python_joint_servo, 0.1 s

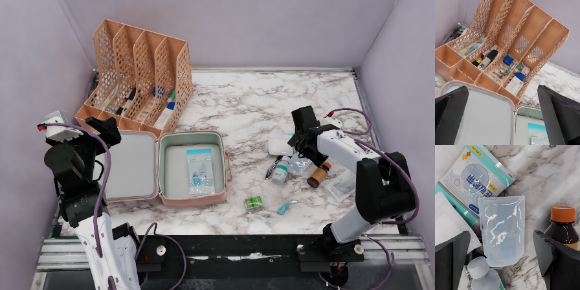R joints 15 92 54 -31 30 53, 327 -278 59, 41 -41 -81, -71 -71 0, 78. L joints 25 34 39 -8 19 -23, 267 361 310, 99 12 -6, 13 -91 40, 89. Camera -172 50 968, 50 -1 -87, -1 -100 1
right.servo_j([0.255, 1.599, 0.935, -0.539, 0.528, 0.928])
right.gripper.move(0.078)
left.servo_j([0.438, 0.587, 0.687, -0.146, 0.331, -0.397])
left.gripper.move(0.089)

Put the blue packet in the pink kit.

right.servo_j([0.266, 1.648, 0.870, -0.442, 0.526, 0.940])
